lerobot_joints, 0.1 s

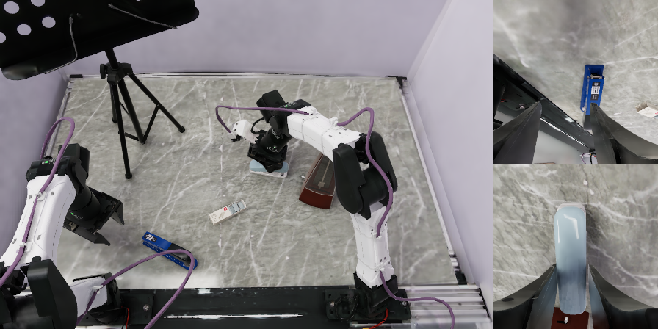R joints 28 122 95 -50 -15 -48, 382 -86 43, 8 34 -94, 98 -21 0, 33. L joints 9 69 52 -74 -1 -54, 157 303 110, 0 1 -100, 89 -45 0, 52. Camera -183 8 952, 53 -3 -85, -2 -100 2
{"right_j1.pos": 28.0, "right_j2.pos": 122.0, "right_j3.pos": 94.8, "right_j4.pos": -49.7, "right_j5.pos": -15.4, "right_j6.pos": -48.4, "right_grip.pos": 38, "left_j1.pos": 8.6, "left_j2.pos": 68.6, "left_j3.pos": 52.1, "left_j4.pos": -73.8, "left_j5.pos": -0.8, "left_j6.pos": -54.4, "left_grip.pos": 59}

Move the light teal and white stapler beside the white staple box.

{"right_j1.pos": 28.1, "right_j2.pos": 122.3, "right_j3.pos": 95.0, "right_j4.pos": -50.1, "right_j5.pos": -15.2, "right_j6.pos": -48.4, "right_grip.pos": 19, "left_j1.pos": 8.6, "left_j2.pos": 68.6, "left_j3.pos": 52.1, "left_j4.pos": -73.8, "left_j5.pos": -0.8, "left_j6.pos": -54.4, "left_grip.pos": 59}
